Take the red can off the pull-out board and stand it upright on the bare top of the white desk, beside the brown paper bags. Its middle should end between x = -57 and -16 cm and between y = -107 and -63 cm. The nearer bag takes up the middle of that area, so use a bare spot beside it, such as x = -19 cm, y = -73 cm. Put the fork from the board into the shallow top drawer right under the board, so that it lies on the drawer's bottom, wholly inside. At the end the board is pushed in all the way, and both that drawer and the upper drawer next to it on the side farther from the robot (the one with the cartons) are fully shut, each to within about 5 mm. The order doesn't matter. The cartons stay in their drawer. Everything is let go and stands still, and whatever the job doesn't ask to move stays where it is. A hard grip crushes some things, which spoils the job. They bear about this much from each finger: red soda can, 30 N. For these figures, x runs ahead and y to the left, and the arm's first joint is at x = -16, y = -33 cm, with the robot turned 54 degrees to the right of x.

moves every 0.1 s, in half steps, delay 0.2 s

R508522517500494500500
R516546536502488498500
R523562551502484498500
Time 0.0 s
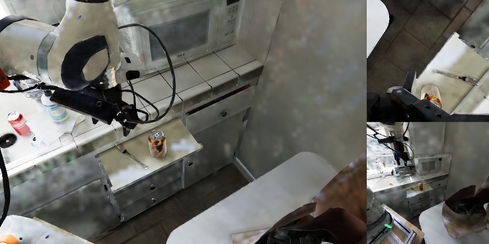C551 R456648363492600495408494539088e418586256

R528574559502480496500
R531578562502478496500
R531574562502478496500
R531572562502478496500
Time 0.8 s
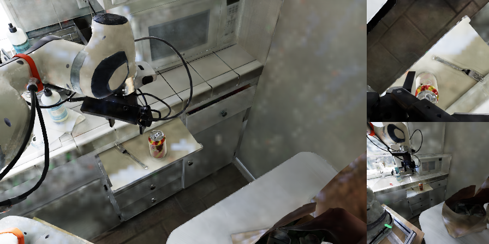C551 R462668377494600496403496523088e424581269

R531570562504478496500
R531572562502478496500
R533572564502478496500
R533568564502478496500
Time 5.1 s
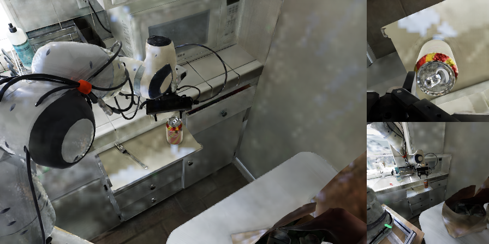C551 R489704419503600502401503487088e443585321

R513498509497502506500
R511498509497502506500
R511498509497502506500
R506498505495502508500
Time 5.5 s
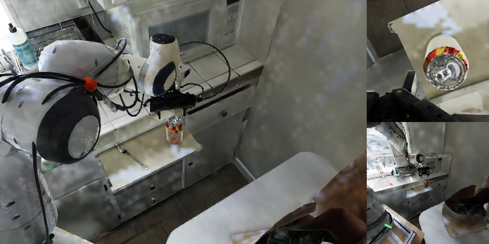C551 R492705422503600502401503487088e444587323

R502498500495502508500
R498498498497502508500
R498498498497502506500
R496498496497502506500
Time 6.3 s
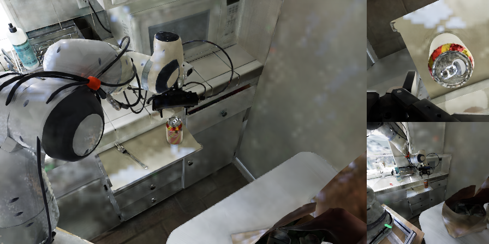C551 R494704423502600501401502488088e445588325

R496500502
R496502502
hold
hold
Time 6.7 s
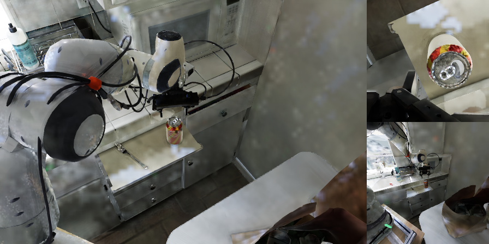C551 R493704423500600500401500488088e446588325

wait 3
R501526512
R500554522
R498574532
R502568534
R505566529
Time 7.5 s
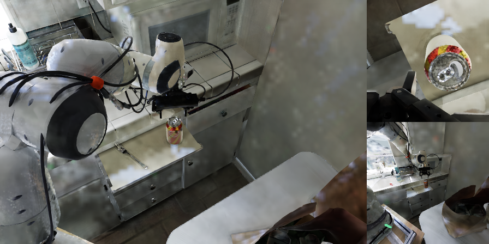C551 R493708423499600499401499488088e446589327

R506556521
R506548515
R505540513
R505532511
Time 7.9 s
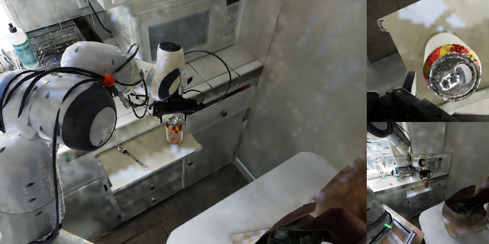C551 R492718426499600498401499488088e448593333

R503526510
R503522510
R503522508
R503522508
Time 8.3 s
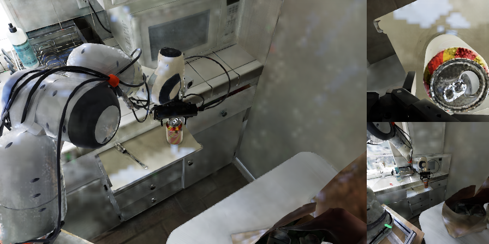C551 R493722426499600498401499488088e449595335

R503522508
R503516508
R503510508
R503504508
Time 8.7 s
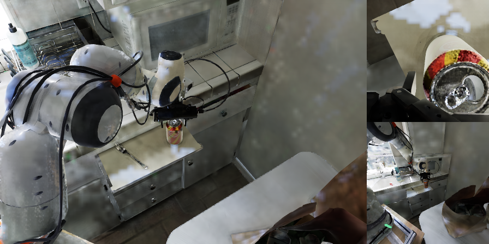C551 R493725426499600498401499488088e450596337

R503502508
R501502506
hold
hold
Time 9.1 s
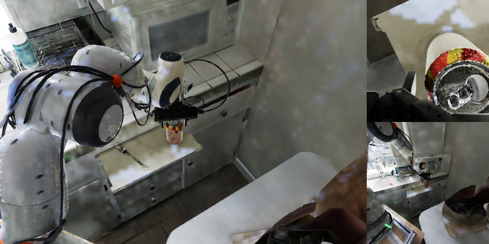C551 R493726427500600499401500488088e450596337

R498502496
R498500496
R498500496
R498500496
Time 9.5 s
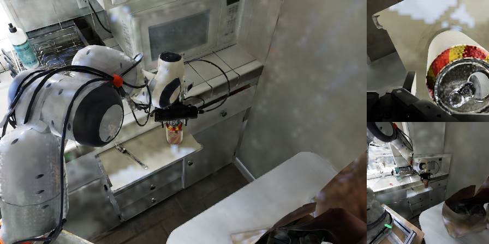C551 R493726428500600500401500488088e450597337

R498500496
R498498496
R498498498
R498496498
R498496498
R498496498
R498496498
R498496498
R498496498
R498496498
R498496498
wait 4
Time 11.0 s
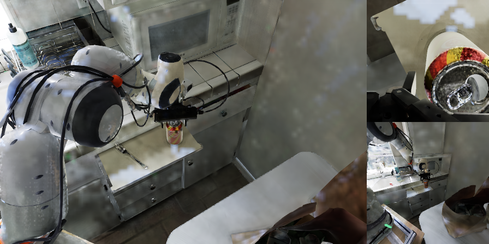C551 R493726427500600500401500488088e450596337

R500502500500498500477
R502502500500498500477
R502500500500498500479
R502500502500500500489
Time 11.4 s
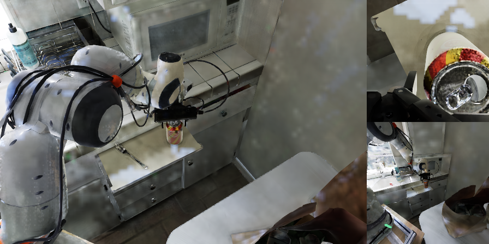C551 R493726427500600500401500488082e450596337

hold
hold
hold
hold
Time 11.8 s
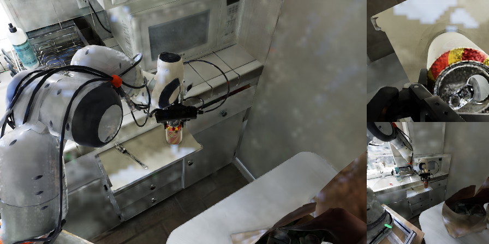C551 R493726427500600500401500488066e450596336

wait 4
R502476496
R503452490
R507432475
R507420455
R505438454
R501460458
R498482468
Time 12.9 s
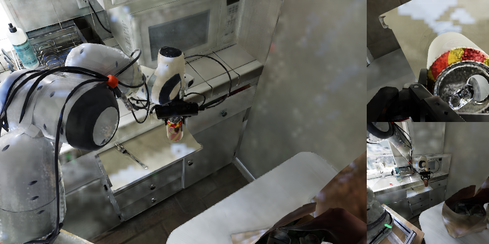C551 R494719427500600502401500489066e449593333

R497494475496496500500
R498498480496496500500
R500496482496496500500
R502494486
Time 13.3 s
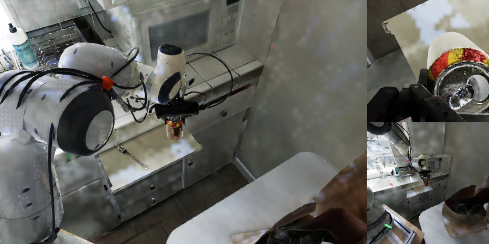C551 R494716424500600502401500490066e448591330

R501492490
R501494494
R498496498
hold
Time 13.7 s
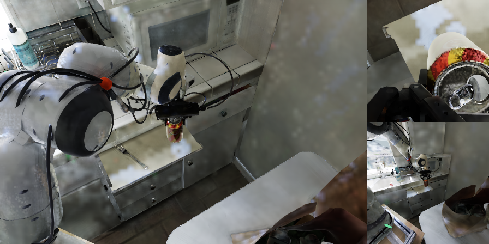C551 R494715422500600501401500488066e448591329

hold
hold
hold
hold
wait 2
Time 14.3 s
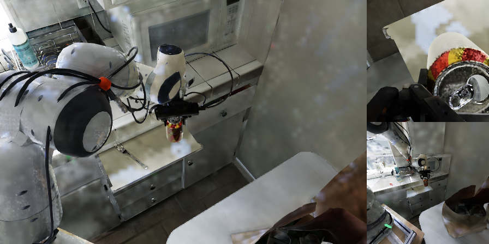C551 R494715422500600500401500488066e448590329

hold
R509504473
R516508443
R523508418
R520502430
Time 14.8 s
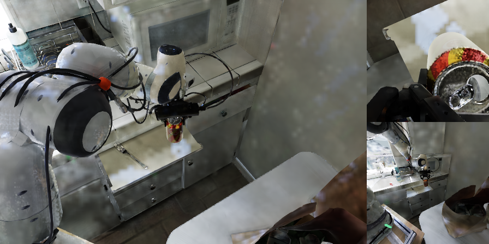C551 R494715420500600500401500488066e447590328

R522498428
R523498424506498499500
R524500414506498499500
R520500432506500497500
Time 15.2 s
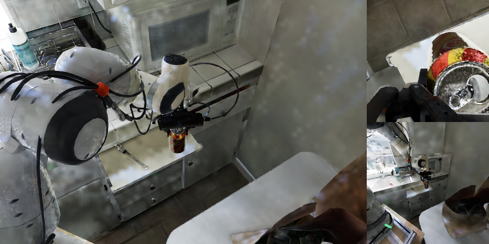C551 R497717409499600498401499488066e447588324

R520500428506500497500
R522500426506498497500
R525500416506498497500
R524498432506498497500
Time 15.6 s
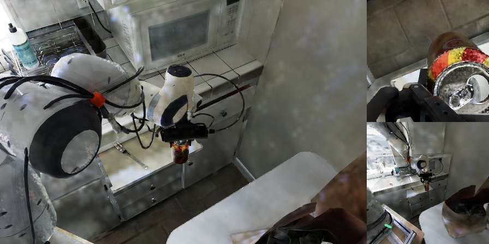C551 R500718398499600498401499489066e447585318

R524498430506500497500
R524498426506498497500
R527500417506498497500
R523498434506498497500
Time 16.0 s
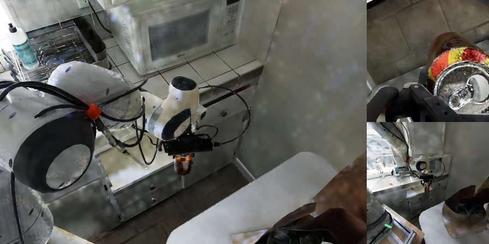C551 R503719386499600498401498488066e446583312

R524498432506500497500
R526498428506500497500
R529498419507500495500
R525496434507498495500
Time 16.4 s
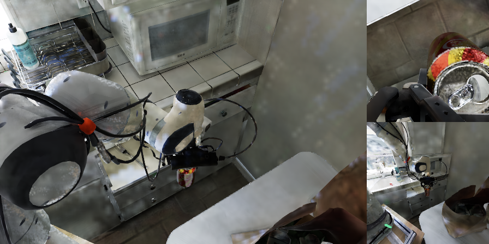C551 R506720375498600498401498488066e446581307

R526496430507498495500
R526496428507498495500
R531498417505500494500
R527496435505500494500
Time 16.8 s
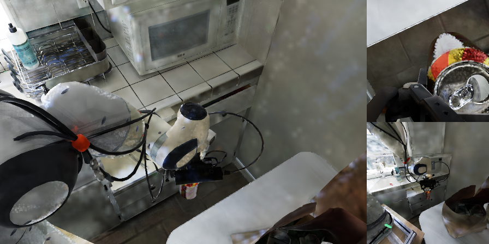C551 R509721364498600498401498488066e445580302

R528496433507500495500
R530498431507498495500
R533500419507498495500
R529498435505500494500
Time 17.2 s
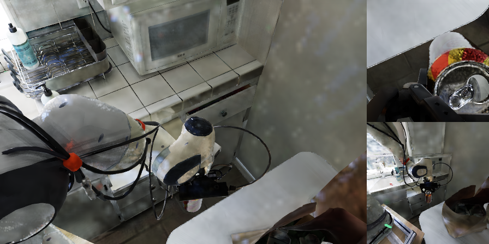C551 R512722352498600498401498488066e444580297

R529510435505500494500
R529524437505500494500
R532536429505498494500
R528530447505500494500
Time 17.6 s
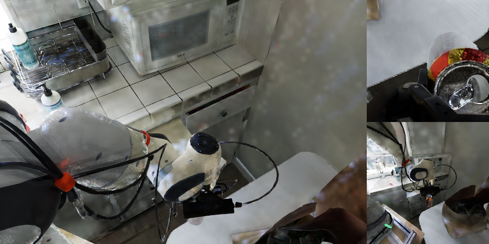C551 R515723342498600498401497488066e444579294

R526552463503500494500
R525570479503500494500
R524588485
R526580487
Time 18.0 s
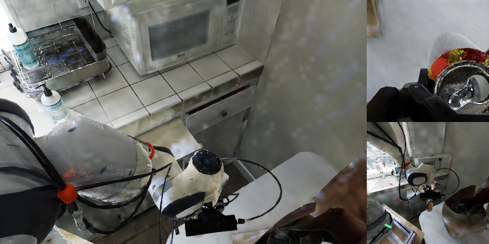C551 R516728334498600500401498488066e446580294

R525576493
R524566501
R525558507
R528550505
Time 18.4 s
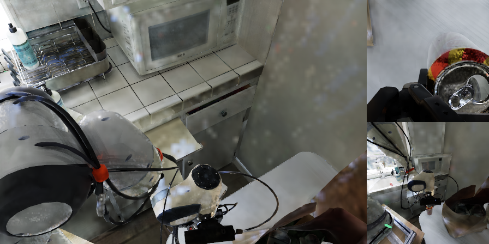C551 R516739331498600500401498488066e453582303

R530544503
R530538503
R530534503
R528530503
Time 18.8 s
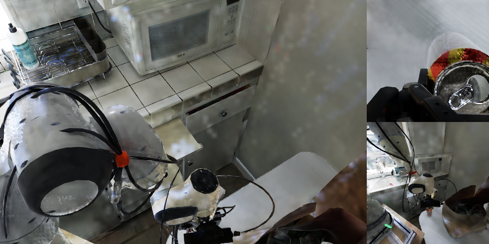C551 R515745331498600500401498487066e457585309

R528530505
R526528505
R526524505
R526518505
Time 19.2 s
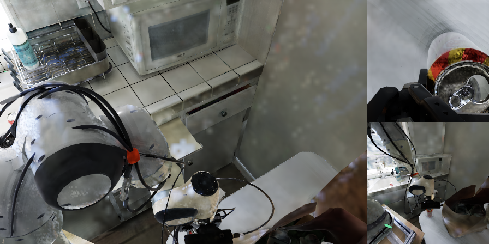C551 R516748331498600499401498487066e460587312

R526514505
R523510507
R523508507
R523508507
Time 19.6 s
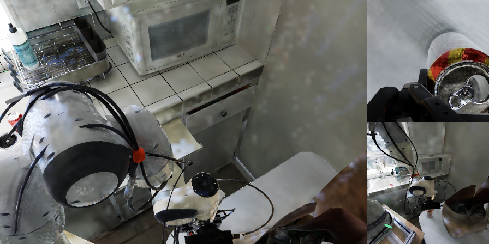C551 R516750331498600499401498487066e462588313

R520508504
R514508502
R506506501
hold
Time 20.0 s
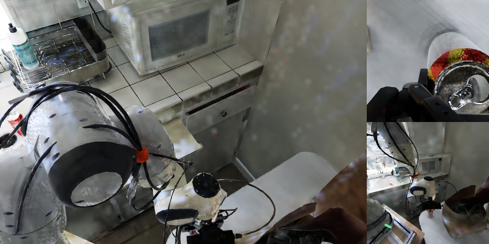C551 R518750332500600500401500488066e463589314

hold
hold
hold
hold
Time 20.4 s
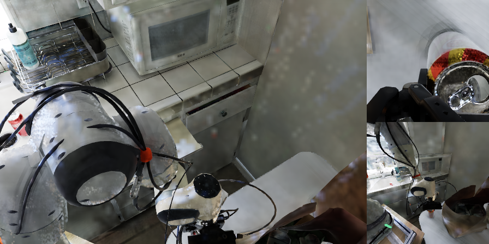C551 R519751332500600500401500488066e464590314

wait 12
R498498500500500500522
R498498500500500500522
R498498500500500500521
R500496500500500500512
hold
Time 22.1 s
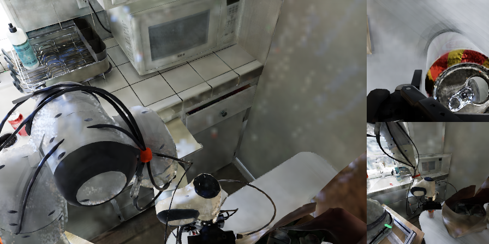C551 R519751332500600500401500488081e464590314

R502496502
hold
hold
hold
hold
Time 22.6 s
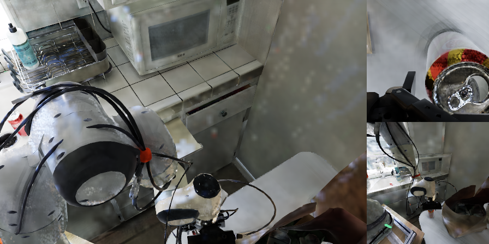C551 R519751332500600500401500488088e464589314

hold
hold
R498454498
R498408498
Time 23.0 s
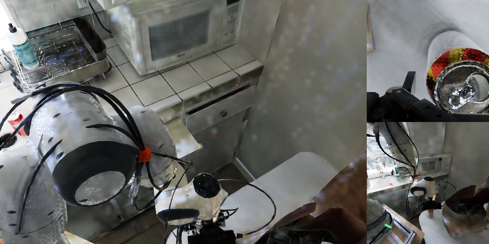C551 R519751332500600500401500488088e463589314

R476378517502496502500
R450364537504492502500
R424394552506488503500
R411426557506486501500
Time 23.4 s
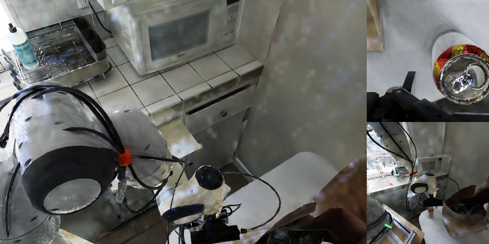C551 R520741332501600498401500485088e456585308

R409456556504484500500
R433478539500488500500
R439482540500488500500
R441482544498486500500
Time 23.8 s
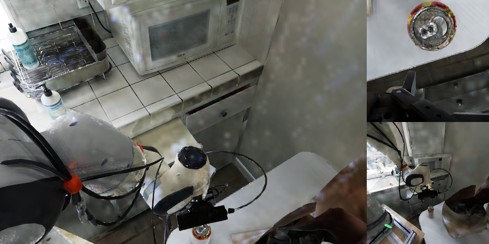C551 R508730341500600501403500477088e445579294

R434478551498484500500
R447482540498488500500
R445480542498488500500
R443478544498486500500
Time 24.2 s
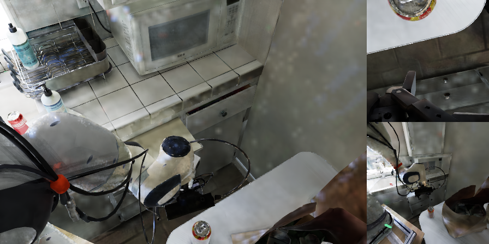C551 R499728347500600501405500470088e441579291

R436476553498484500500
R449480543498488498500
R447484546500486498500
R444486548498484500500
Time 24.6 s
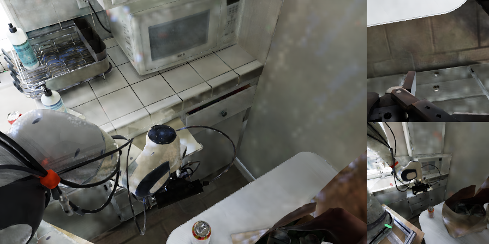C551 R490725354500600501408500462088e438578289

R437486557498482500500
R451490547498488500500
R452494555498486500460
R451496563498484502460
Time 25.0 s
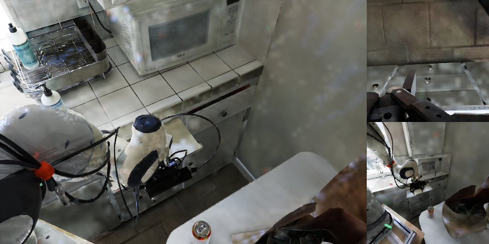C551 R481724361500600501412501453088e436578288

R445498574498482502460
R461502564498486502462
R462512568496484502471
R464520574496480502480
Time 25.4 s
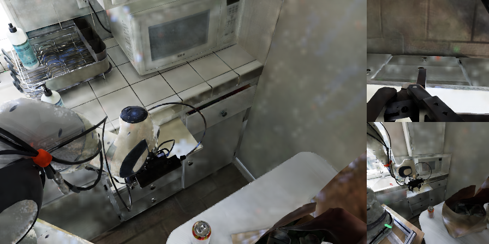C551 R472722369501600502416502446063e435578290

R458526588496476502488
R470526575496480502500
R469532579496480502500
R468536585496478500500
